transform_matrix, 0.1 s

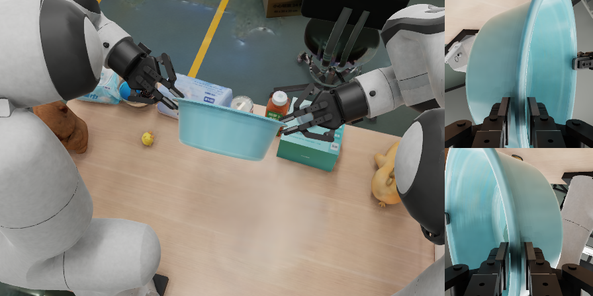R 368 -24 293, -45 84 -30, -70 -54 -46, 12. L 365 222 301, -37 -89 -28, 74 -46 49, 14. Camera -109 -14 968, 49 13 -86, 26 -97 0
right matrix: 0.547 -0.704 -0.453 0.368 -0.002 -0.542 0.840 -0.024 -0.837 -0.458 -0.298 0.293; gripper: 0.012
left matrix: 0.564 0.740 -0.366 0.365 0.027 -0.460 -0.888 0.222 -0.826 0.491 -0.279 0.301; gripper: 0.014

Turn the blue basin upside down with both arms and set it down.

right matrix: 0.347 -0.857 -0.382 0.371 -0.010 -0.411 0.912 -0.028 -0.938 -0.312 -0.151 0.299; gripper: 0.000
left matrix: 0.347 0.870 -0.351 0.374 -0.009 -0.372 -0.928 0.228 -0.938 0.325 -0.121 0.300; gripper: 0.000
